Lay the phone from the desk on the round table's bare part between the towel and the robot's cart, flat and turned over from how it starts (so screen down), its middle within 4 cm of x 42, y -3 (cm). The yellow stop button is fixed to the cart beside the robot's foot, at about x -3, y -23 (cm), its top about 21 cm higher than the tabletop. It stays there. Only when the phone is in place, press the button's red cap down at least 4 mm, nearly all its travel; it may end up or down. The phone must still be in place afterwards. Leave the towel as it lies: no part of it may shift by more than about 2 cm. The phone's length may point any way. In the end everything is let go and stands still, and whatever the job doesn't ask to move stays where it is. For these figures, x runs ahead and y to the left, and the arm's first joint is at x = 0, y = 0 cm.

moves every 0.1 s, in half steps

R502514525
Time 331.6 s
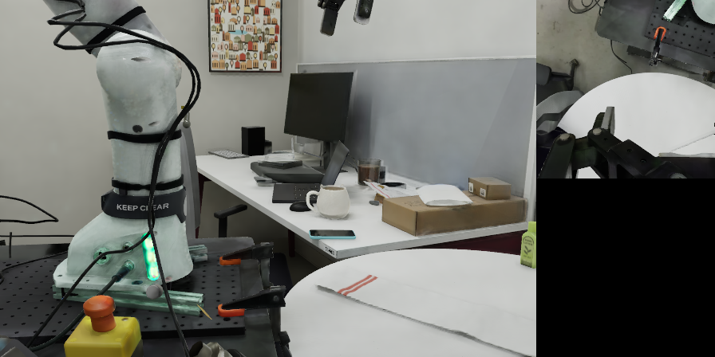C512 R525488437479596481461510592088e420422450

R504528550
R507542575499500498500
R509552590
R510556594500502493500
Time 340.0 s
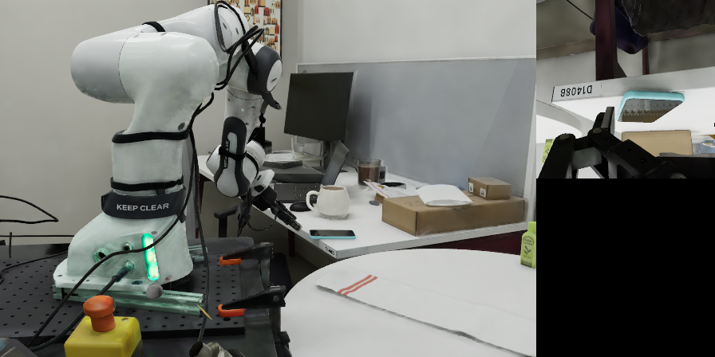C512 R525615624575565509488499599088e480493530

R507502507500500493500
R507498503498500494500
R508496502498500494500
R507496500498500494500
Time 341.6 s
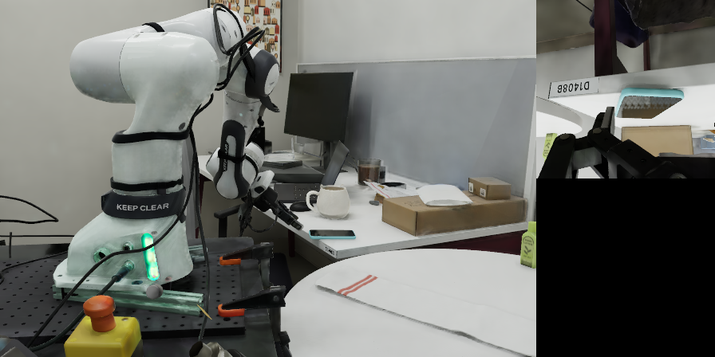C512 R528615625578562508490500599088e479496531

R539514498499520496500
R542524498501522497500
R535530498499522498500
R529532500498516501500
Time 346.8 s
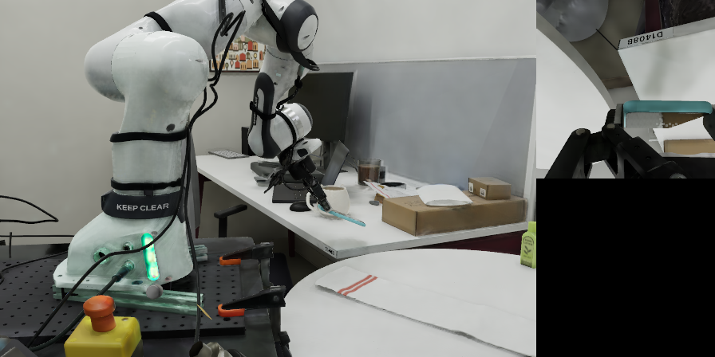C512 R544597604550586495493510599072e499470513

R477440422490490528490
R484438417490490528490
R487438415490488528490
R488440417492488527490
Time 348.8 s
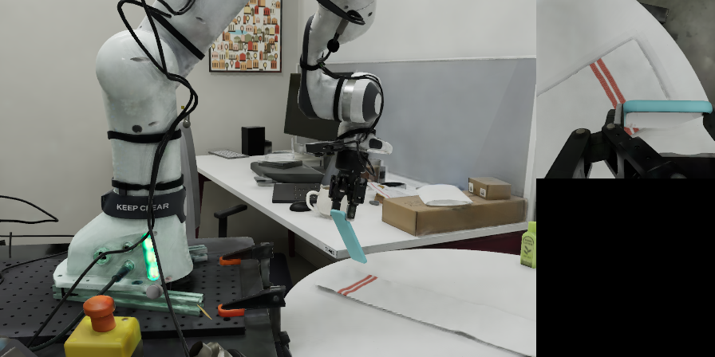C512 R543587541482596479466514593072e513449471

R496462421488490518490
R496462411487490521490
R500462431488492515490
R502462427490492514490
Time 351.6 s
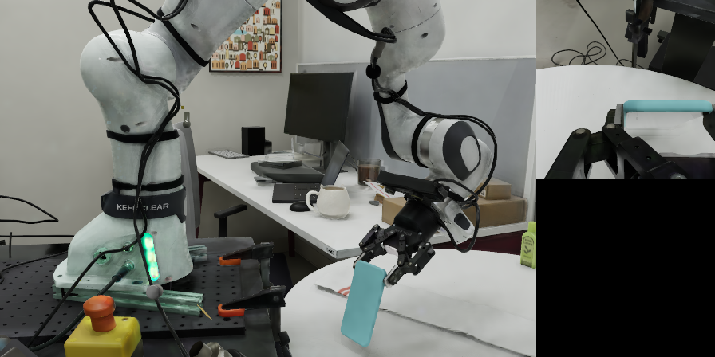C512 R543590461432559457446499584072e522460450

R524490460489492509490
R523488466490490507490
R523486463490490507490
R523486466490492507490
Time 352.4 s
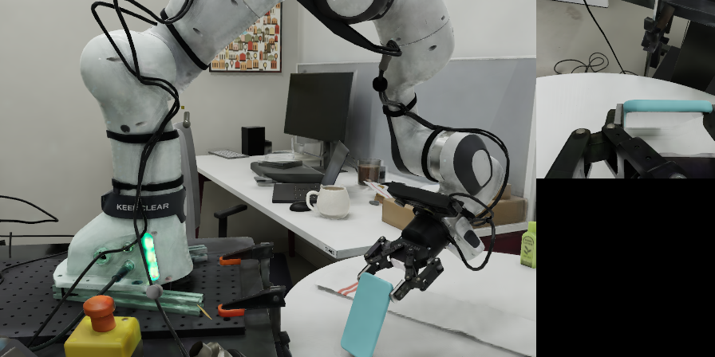C512 R544593453428553455445497583072e524465449

R522484476489492505490
R521482481489492502490
R521480488489492502490
R521478491491492501490
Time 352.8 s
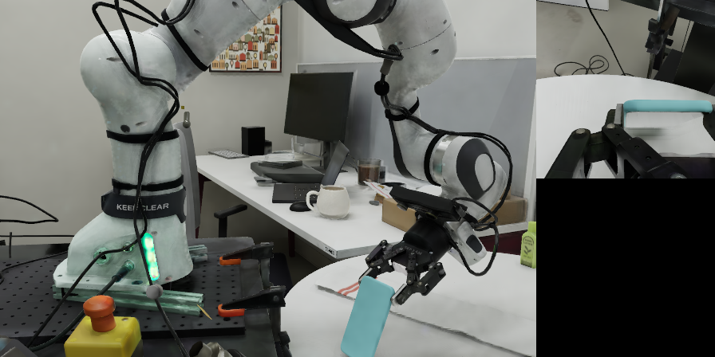C512 R544594452428552454445496583072e525466448

R521476491490492499490
R521476491490492499490
R518480495493494500490
R512486499494496499490
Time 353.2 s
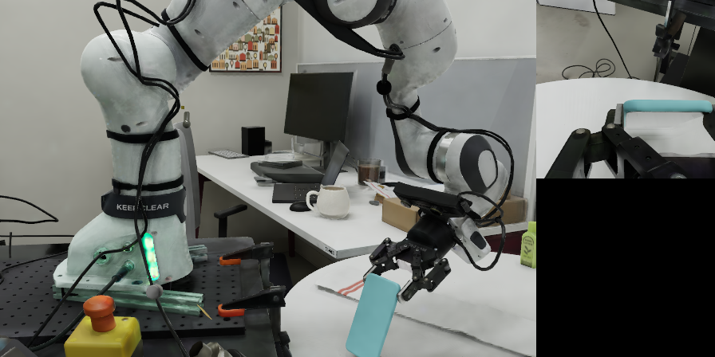C512 R546592450429551451443498582072e525466449

R506492501
hold
hold
hold
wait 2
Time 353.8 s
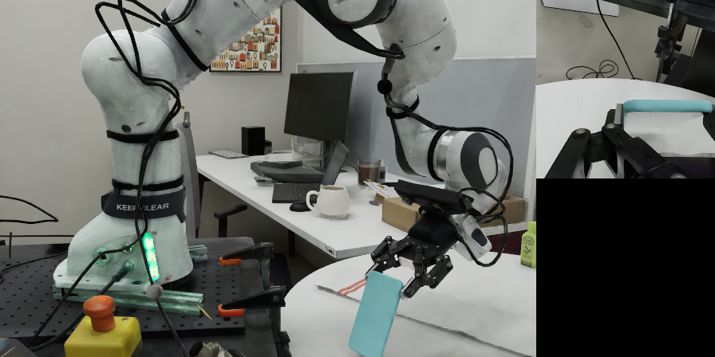C512 R547591451430550450442499581072e525466450

hold
hold
hold
hold
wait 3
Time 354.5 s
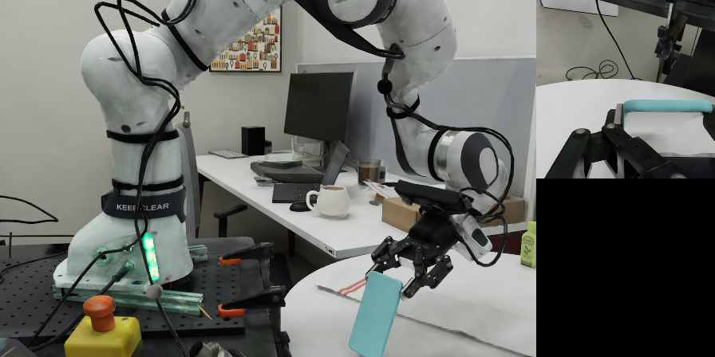C512 R547591450429550450442500582072e525466450

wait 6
R508522504
R514542510
R530552521
R546558529
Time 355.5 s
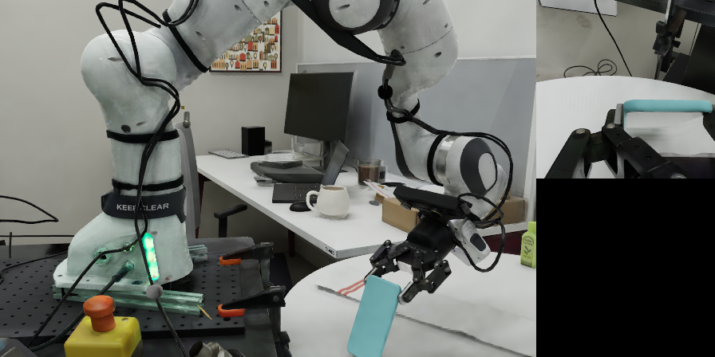C512 R547594452429550451442499582072e526469450

R562562538
R568564541
R567570539
R566582538
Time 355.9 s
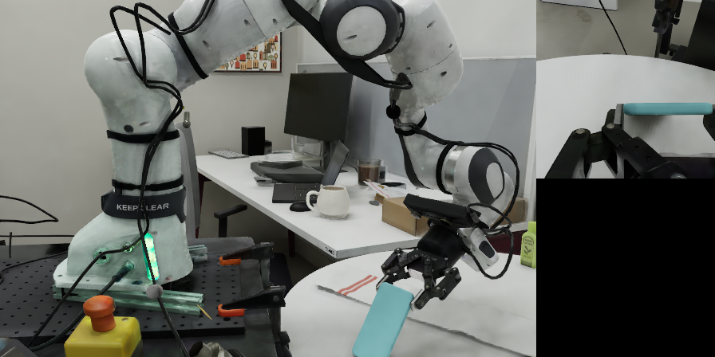C512 R554599457430551450442500582072e529478454

R558588533
R549588527
R535572517
R528566510
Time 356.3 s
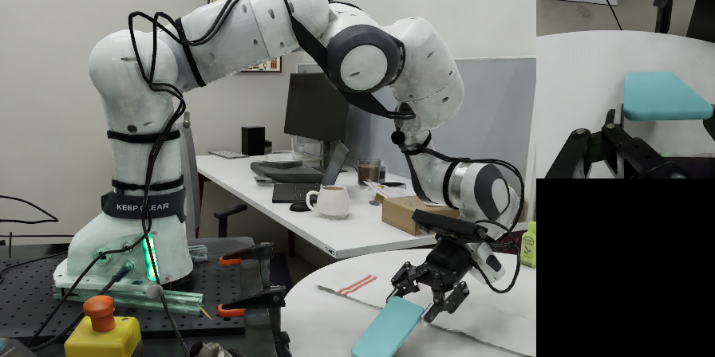C512 R560608461430551450443501582072e531490459

R526560507
R522548504
R519544504
R517540503
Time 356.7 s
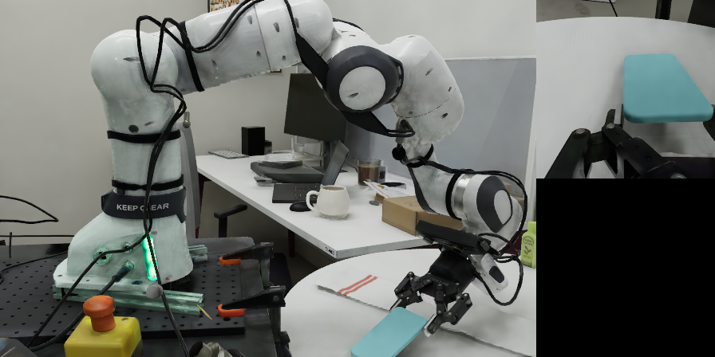C512 R562614462429551451443501582072e531497461

R516534502
R514532503
R513532501
R512526499
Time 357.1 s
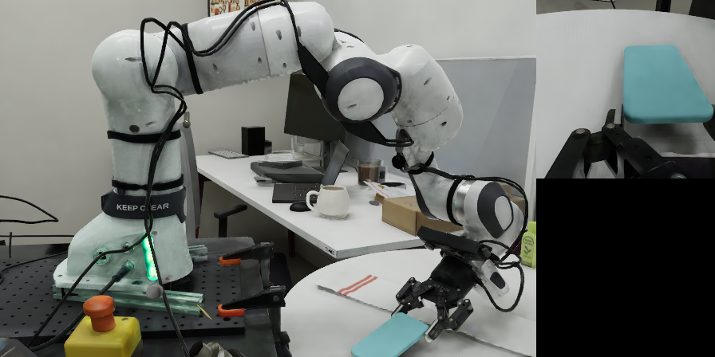C512 R563617463429551451444501583072e531501462

R510524501
R510524501
R510524501501496504490
R509524499501496504490
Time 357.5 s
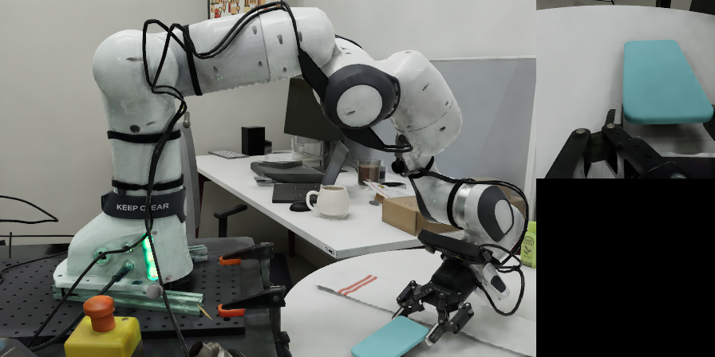C512 R563618463429551451444501583072e531503463

R509522499
R507518500
R507514500
R506514498
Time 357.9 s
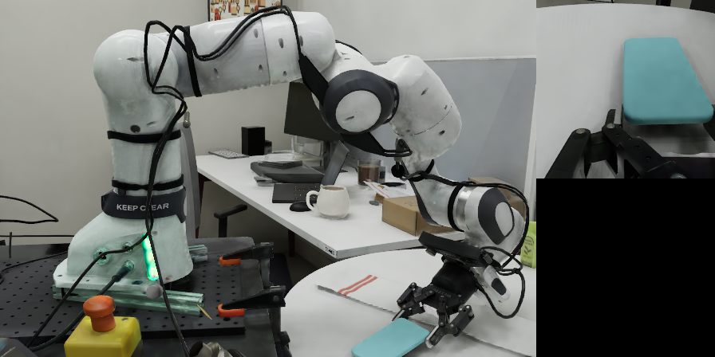C512 R563619463429550451444500583072e531505464

R506512498
R504512499
R504508502
R501504504
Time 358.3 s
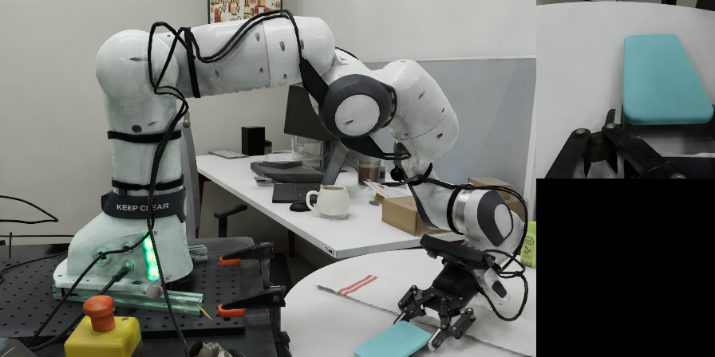C512 R564620463429549449442500581072e530507466

R499504503
R499504503
R499504503
R498504501
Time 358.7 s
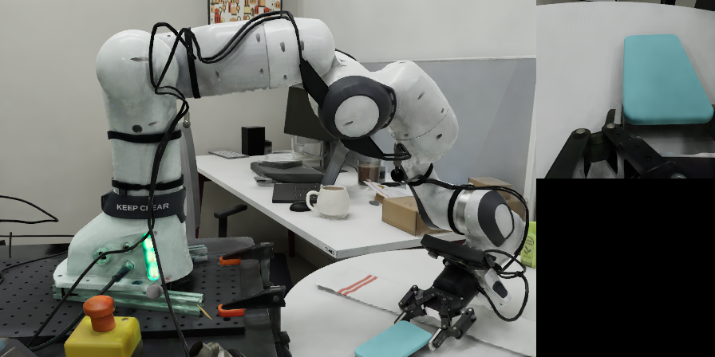C512 R564620463429549450442500582072e530508466

R498504501
R498504501
R498504501502500499517
R498504501502500499517
R498504501502500499517
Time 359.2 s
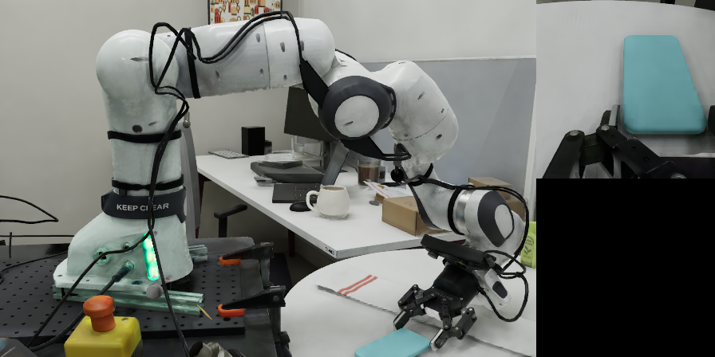C512 R564621463429550450442499582083e530508466

R498502501500500500509
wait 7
R499480498
R499460498
R494426494499506498500
R491392489498510497500
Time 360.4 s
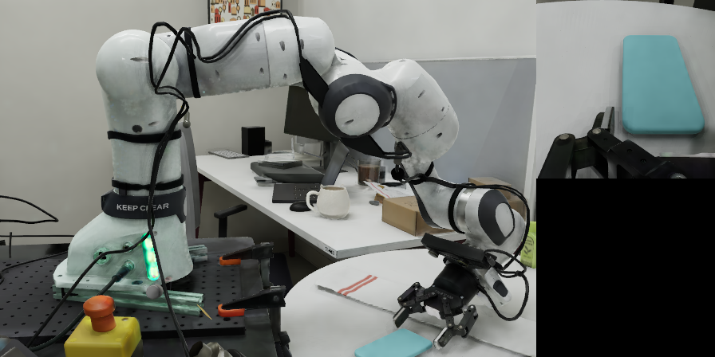C512 R565620463429550450442499582088e530507466

R482364481496526491500
R471350474492538488500
R458346463490548485500
R446352454489552483500
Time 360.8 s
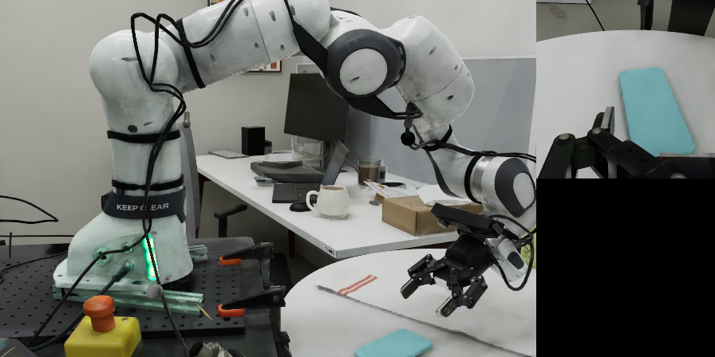C512 R565602461423554465459502591088e531489457

R434358448488552482500
R422362444488552482500
R411366439486552483500
R402368435486552483500
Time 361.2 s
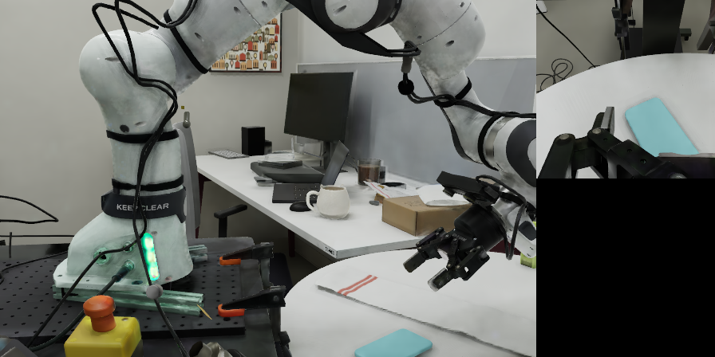C512 R559585452421559486486506599088e525468444

R393374429486552483500
R409404450487536487500
R404408446487536487500
R396414442485540488490
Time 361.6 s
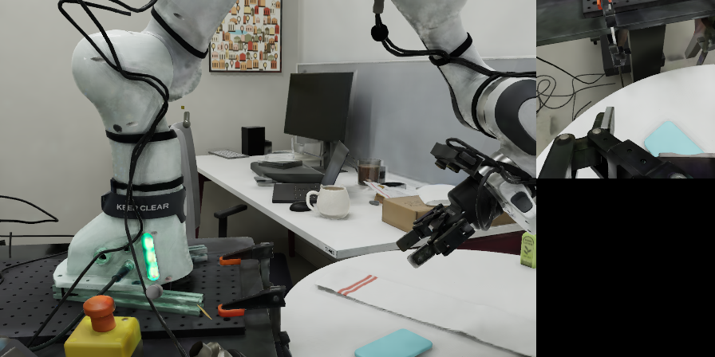C512 R550572443423564502509508599087e513450436

R383410429486546486490
R384414426486544486479
R389422430486540486487
R394430441487536487489
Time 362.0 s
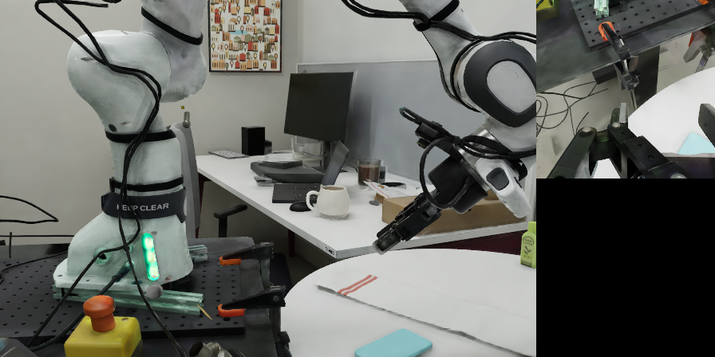C512 R538563431429568516532511594064e499436434

R416448464489524491500
R417454469491522489486
R416458467492524491486
R410458459493526490487
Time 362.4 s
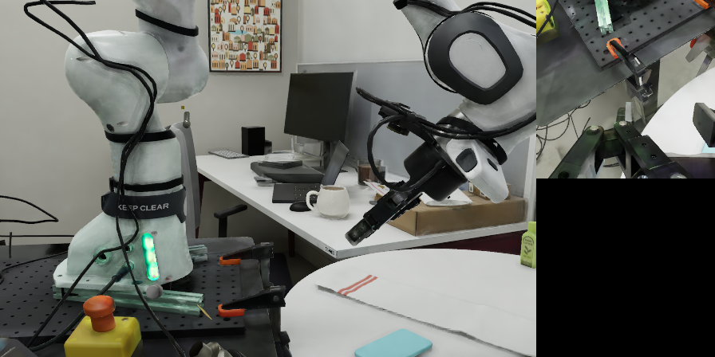C512 R528558424434572523545512588053e488429435

R421462464493522490495
R418464463493522490487
R415466465493522490487
R408466463493524490490
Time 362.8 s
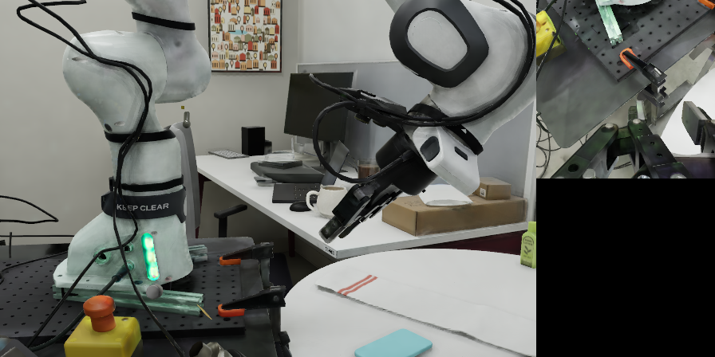C512 R520555417440574529555512583038e480425436

R422470473494520492500
R419472472493522490487
R416474472493522490487
R409476467493524490490
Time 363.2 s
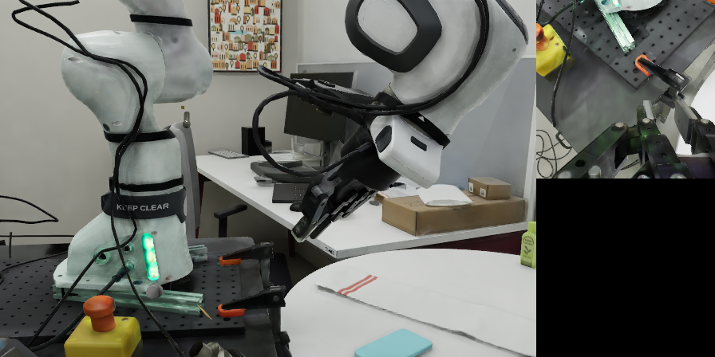C512 R509552410447577536566511574025e471421438

R421478475496520491500
R418480478495520489488
R416484479493522490488
R407486475493524490491
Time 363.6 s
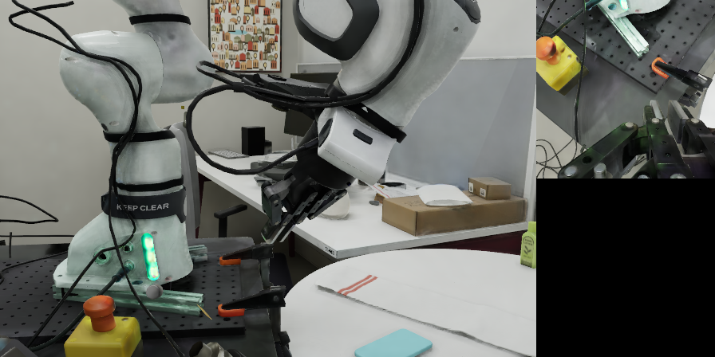C512 R498551404455580541576509565012e464419440

R421486483494520492500
R417490483494520492488
R414492483493520493488
R405496479493522493491
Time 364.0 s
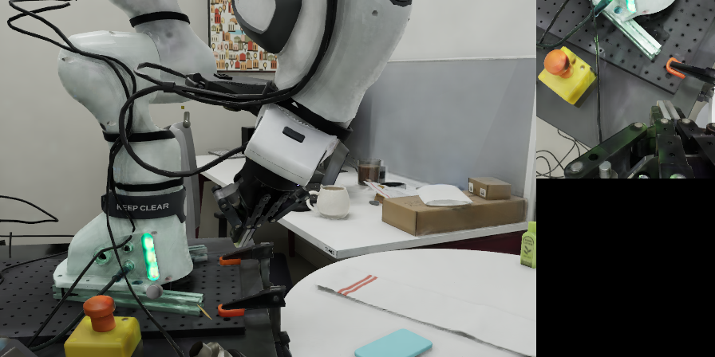C512 R490551399463581545583506556000e459418442

R418494485494516494500
R412496487494516494500
R407500487492516496500
R397504487491520494500
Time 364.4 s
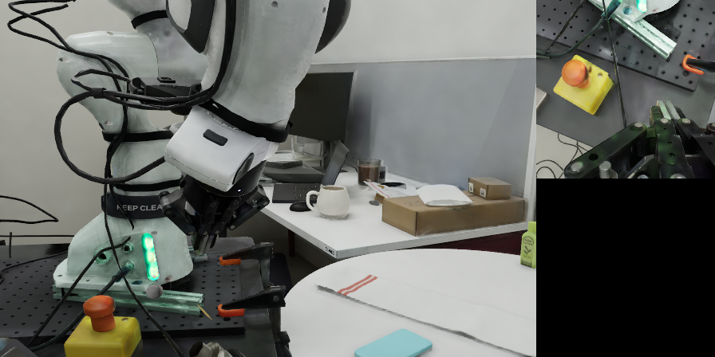C512 R477552395474583549590503543000e454417443

R413502493492514496500
R412504498492516496500
R413506500492516496500
R413510503492516496500
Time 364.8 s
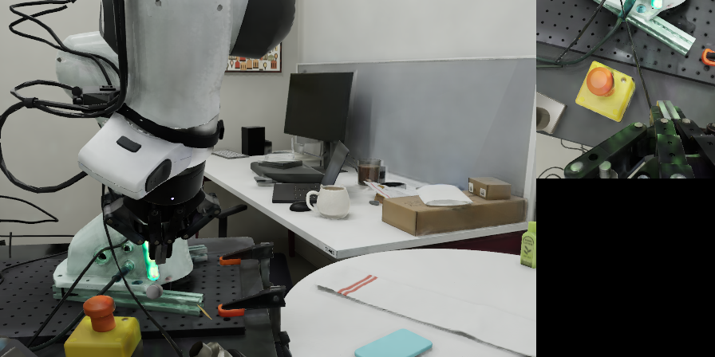C512 R467554392481585550594501534000e450417444

R418508504493514497500
R441504508494508499500
R452502510
R459502510
